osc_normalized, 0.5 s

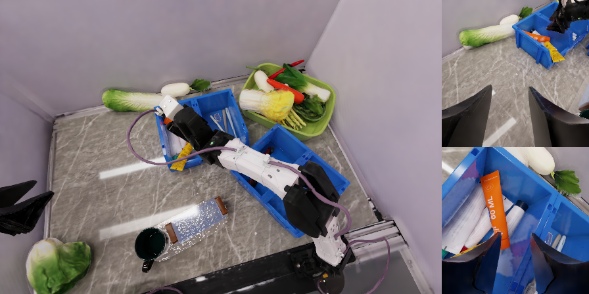R 526 16 139, 84 27 -47, 47 -79 38, 43. L 334 366 308, 76 -63 -17, -64 -77 0, 50. Camera 140 -4 758, 39 -10 -91, -25 -97 0

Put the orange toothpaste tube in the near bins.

[0.063, 0.079, -0.037, -0.029, -0.012, 0.071, -0.01, 0.000, 0.000, 0.000, 0.000, 0.000, 0.000, -0.16]
